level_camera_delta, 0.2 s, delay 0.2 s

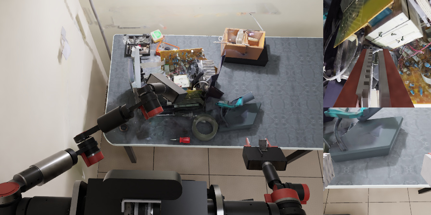R 376 1182 339, 4 65 76, 100 -2 -4, 70. L 56 1110 557, 42 79 45, -76 4 65, 4. Camera 1383, -1 92 38, 100 1 0

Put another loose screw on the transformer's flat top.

R500500500500500500500 L498551547500501500496
